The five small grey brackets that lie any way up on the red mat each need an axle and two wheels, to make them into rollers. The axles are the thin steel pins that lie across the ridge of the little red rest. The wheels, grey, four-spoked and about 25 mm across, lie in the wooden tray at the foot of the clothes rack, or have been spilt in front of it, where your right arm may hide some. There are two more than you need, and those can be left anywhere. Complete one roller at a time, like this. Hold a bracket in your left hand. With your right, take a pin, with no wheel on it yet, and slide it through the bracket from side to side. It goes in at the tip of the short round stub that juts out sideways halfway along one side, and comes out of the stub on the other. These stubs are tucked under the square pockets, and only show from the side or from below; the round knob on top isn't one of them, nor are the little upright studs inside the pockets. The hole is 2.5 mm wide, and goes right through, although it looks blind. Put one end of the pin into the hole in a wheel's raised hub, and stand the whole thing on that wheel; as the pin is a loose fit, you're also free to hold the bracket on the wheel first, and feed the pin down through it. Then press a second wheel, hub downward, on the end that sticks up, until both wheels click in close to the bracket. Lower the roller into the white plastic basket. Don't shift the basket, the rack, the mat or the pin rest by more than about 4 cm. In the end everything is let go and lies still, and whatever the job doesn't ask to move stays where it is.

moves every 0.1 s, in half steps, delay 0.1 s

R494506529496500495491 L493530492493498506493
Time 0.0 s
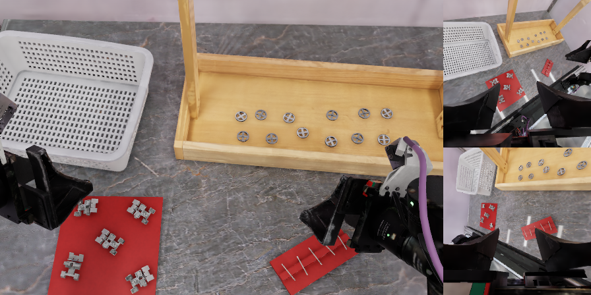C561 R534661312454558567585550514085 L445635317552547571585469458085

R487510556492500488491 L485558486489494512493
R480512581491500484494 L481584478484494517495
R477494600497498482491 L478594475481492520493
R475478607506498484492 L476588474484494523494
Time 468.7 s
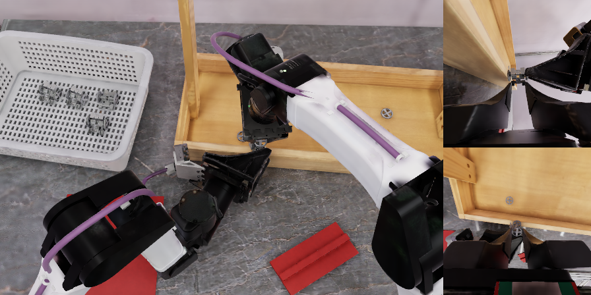C561 R511683358497593538600500507030 L513688352548502588500400503031

hold
R500490500
R500478500
R500464500
R499454498
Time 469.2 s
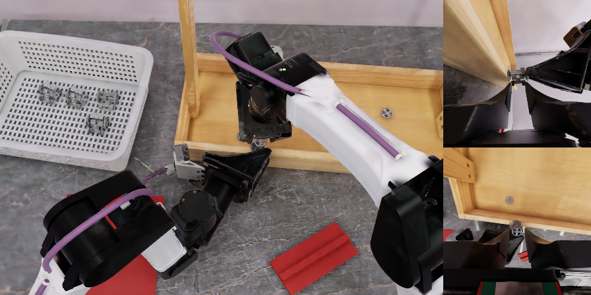C561 R511683358497593537600500507036 L513688352548502588500400503031

R525458478502500499500 L496496495
R550470456502500499500 L495492491
R569472438504500499500 L492490488
R575448443514500504500 L491486484
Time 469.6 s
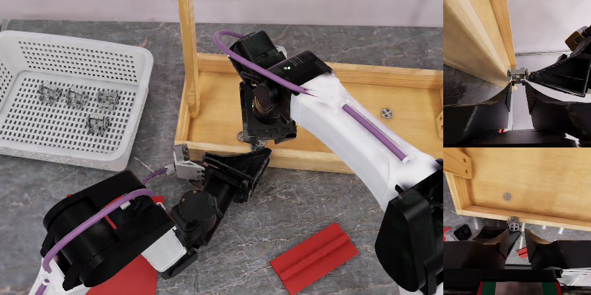C561 R514682354499594535600499507036 L513688352548502588500400503031

R572438448520498505500 L486482481
R564446456523498506500 L486478479
R559454460520498505500 L487448485500502508490
R558460462520498505500 L488418489501506516490
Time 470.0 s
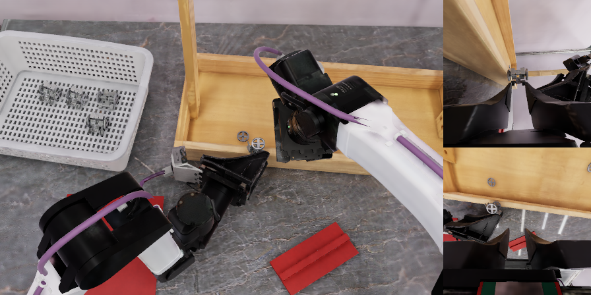C561 R526676343499592539600499506036 L512688350548504588502400504031

R560462462518498505500 L490392493502508522490
R544468473516496504500 L493402496505508517490
R544466473516496504500 L493418496502512522490
R545468470516496504500 L489440499498514530490
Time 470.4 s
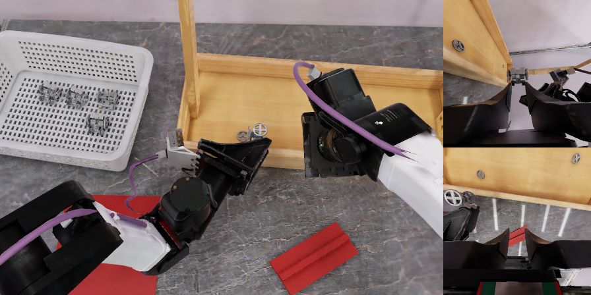C561 R536673337498590544600499505036 L512673349550506587508400502031

R556472457514496504500 L490430501497514534490
R545472468513498502500 L494420500502514522490
R545468468516496504500 L486416502504514522490
R548472463513494502500 L472436504502516527490
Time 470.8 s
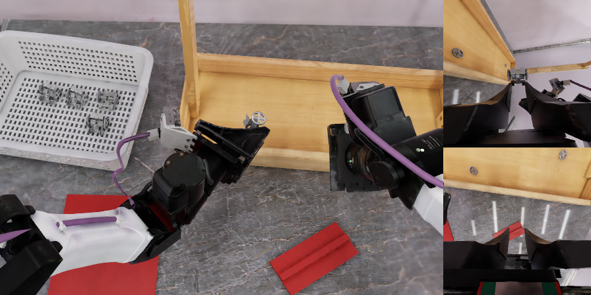C561 R544669330498587549600500505036 L510664350552514584521402504031

R561478451511496501500 L460446507499516532490
R544478464511496501500 L441448513501518531490
R519484478506494500500 L431454514502520529490
R501498489500494500500 L420470513503522530490
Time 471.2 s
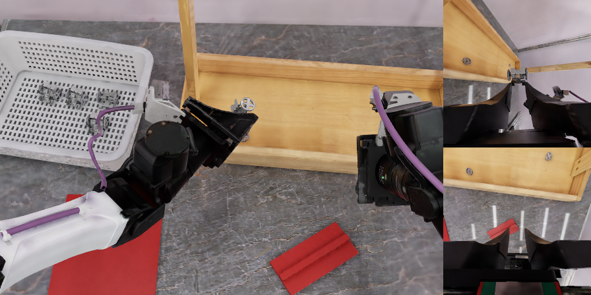C561 R553666325498584555600500504036 L503658353553524581535406505031

R498508492496494499500 L416482512503522530490
R498508492 L420482511504524528490
R498508492 L424474510505526526490
R500506494 L449468503508524519490
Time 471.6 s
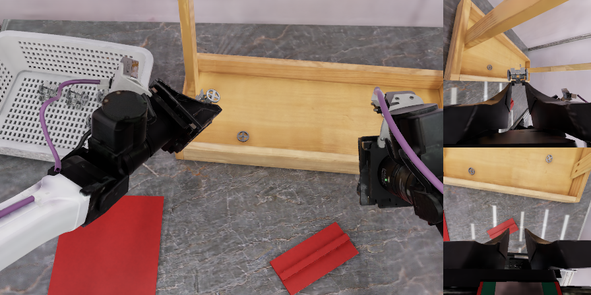C561 R552665325496583555600500506036 L488659358552536577549413507031

R501504496 L449464503509524518490
L445464504510526520490
L430464510511526522490
L439462512511520518490
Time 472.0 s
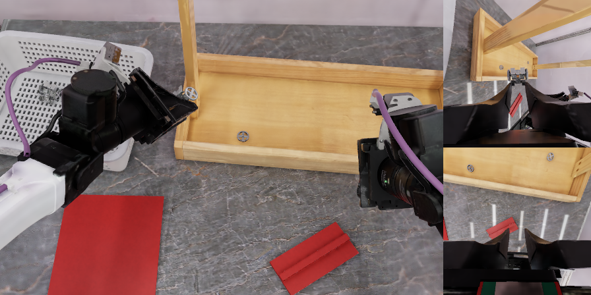C561 R552666324496584554600500508036 L479659360554544572559420505031

L442466507511522518490
L443470504508524521490
L430470510509526522490
L441472513509520518490
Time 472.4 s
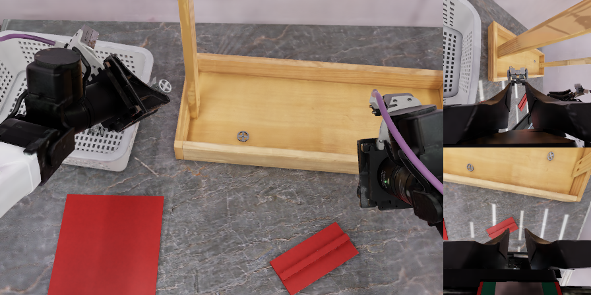C561 R552666324496584554600500508036 L467657363553549569567426501031

L441488513506520521490
L443502511502524522490
L430500516501524525490
L439494514504520520490
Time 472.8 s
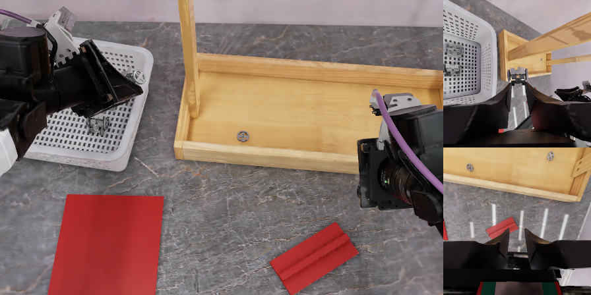C561 R552666324496584554600500507036 L457656367551554567575434496031

L439492512504520520490
L442494509504524522490
L428492517503524524490
L437494514503520518490
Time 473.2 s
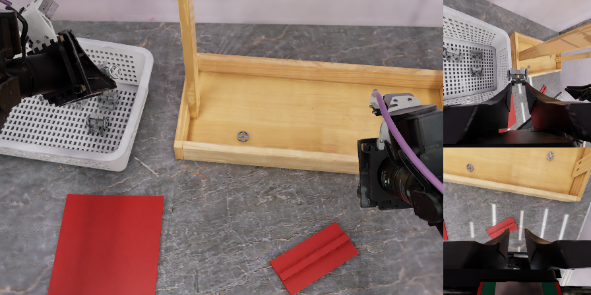C561 R553666324496584554600500507036 L446656370549560563581442492031

L439496512502520520490
L440498509502524520490
L430494516502524522490
L439494514503520518490
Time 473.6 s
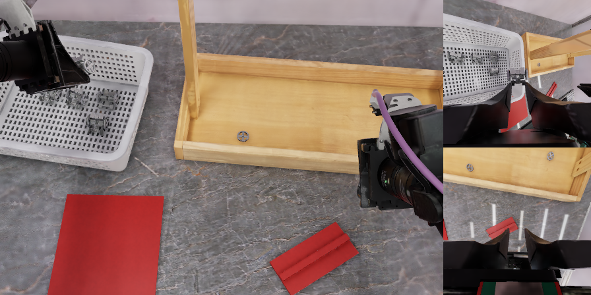C561 R553666324496584554600500507036 L434656374545566560587452488031

L440512509502520520490
L445528506501524525490
L451530510500522523490
L457550510501520525490
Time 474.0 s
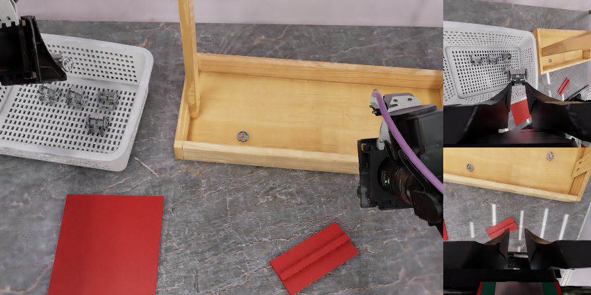C561 R553666324496584554600500507036 L425658376541571556591462482031

L465566508502518529490
L473576506503518530490
L477592507503518530490
L481600512503518532490
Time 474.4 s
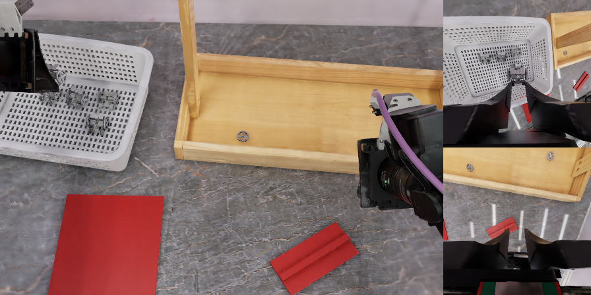C561 R553666324496584554600500507036 L420667376537577552593473475031

L482602516505516532490
L490574517507514525490
L492572521510514526490
L490568524512514526490
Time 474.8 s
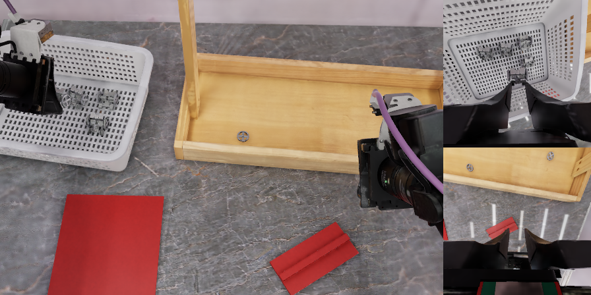C561 R553666324496584554600500507036 L417683375529583547594485469031

L492572521510514526490
L493568519509514522490
L495556518509510516490
L494544516509506510490
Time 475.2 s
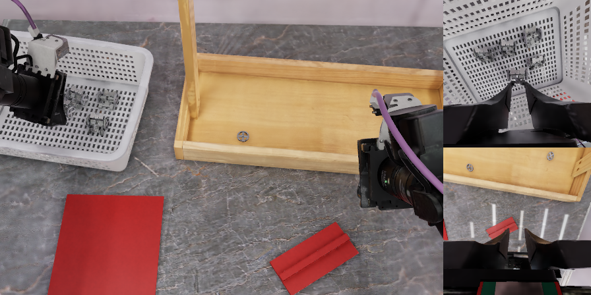C561 R553666324496584554600500507036 L417693375523586546593494464031

L496536516510504505490
L500530515507504504490
L501528512507502502490
L501526512507502502490
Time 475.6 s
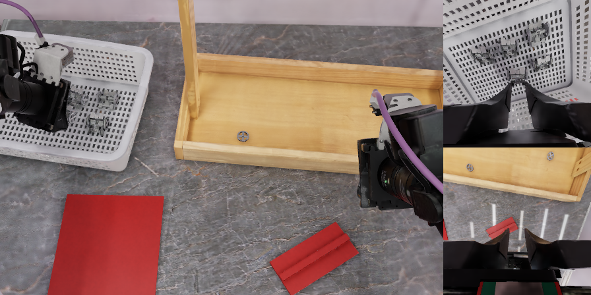C561 R553666324496584554600500507036 L416698376522586547593497463031

L503528510504502501490
L505528509
L504526507
L504518505
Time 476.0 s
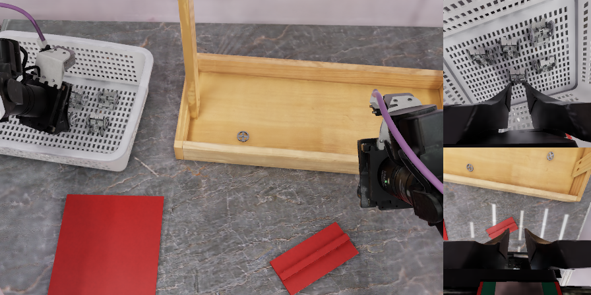C561 R553666324496584554600500507036 L416701376521586547593498463031

L504512505
L504508507504502501490
L504508507
L504510505
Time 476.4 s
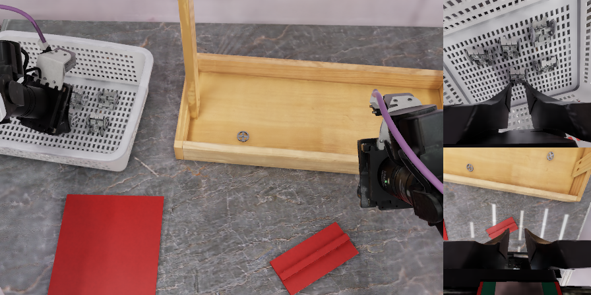C561 R553666324496584554600500507036 L416701376521586547593498463031

L505508503
L504508501
L502504501
L501500504
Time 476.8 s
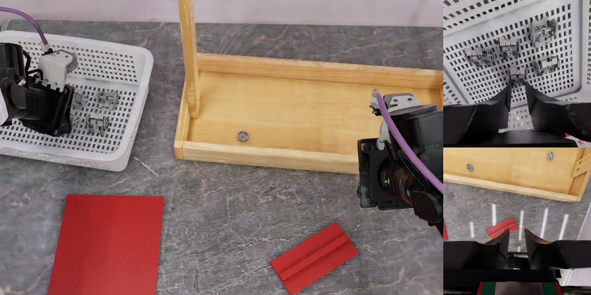C561 R553666324496584554600500507036 L416703377521585548593498462031

hold
hold
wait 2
L500498500500500500524
L500498500500500500524
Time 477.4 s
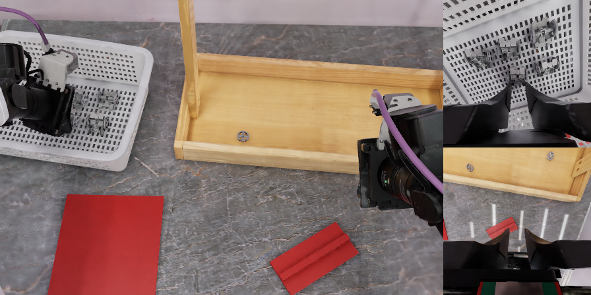C561 R553666324496584554600500507036 L416703377521585548592499462031

L500498500500500500522
hold
L500486500
L500472500
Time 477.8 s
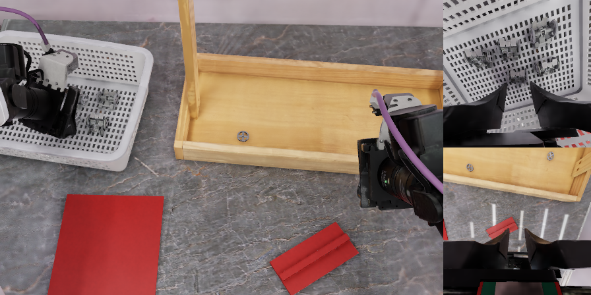C561 R553666324496584554600500507036 L416703377521585548592499462053

L500458500
L500444500
L502400499506494498500
L504364493510490499500
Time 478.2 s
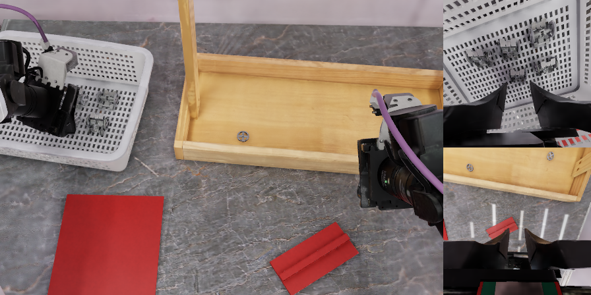C561 R553666324496584554600500507036 L416701377521586547592498462053

L504328486512484499500
L505352490512486499500
L506352486512482499500
L512384457505480496500
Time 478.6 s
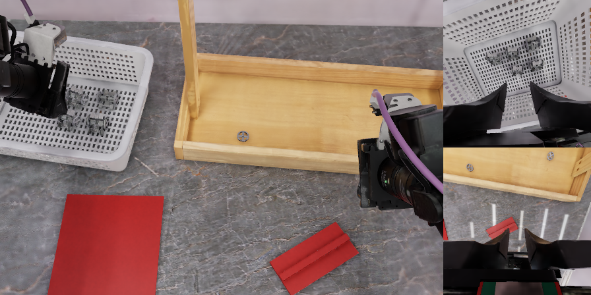C561 R553666324496584554600500507036 L417682378519582553594501465053

L518394432503476495500
L527408415505476496500
L530426404507478496500
L530458397503478497500
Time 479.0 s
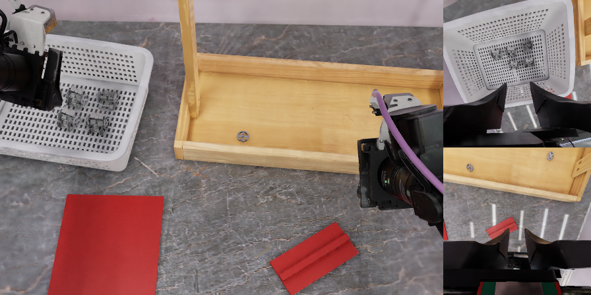C561 R553666324496584554600500507036 L420668371516580558596501472053

L529478400501478498500
L526484405503478497500
L527480407505478496500
L514478435508482498500
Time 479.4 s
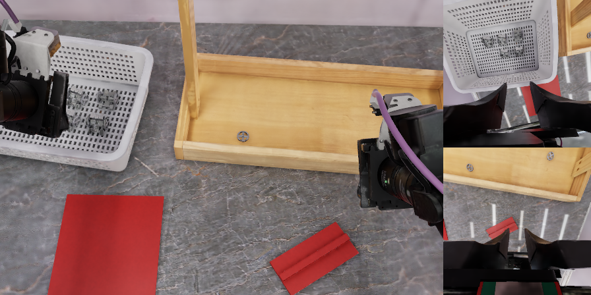C561 R553666324496584554600500507036 L426665356513580559598501478053

L514474440508480498500
L516482433506480498500
L523488416503478497500
L515488431503482497500
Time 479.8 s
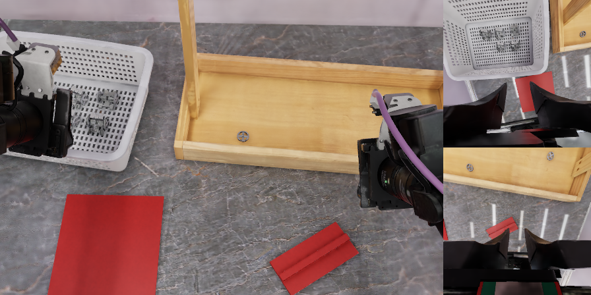C561 R553666324496584554600500507036 L430662346510577563598501483053

L511484432505480496500
L510490428504478499500
L515496416502478499500
L512494428501480498500
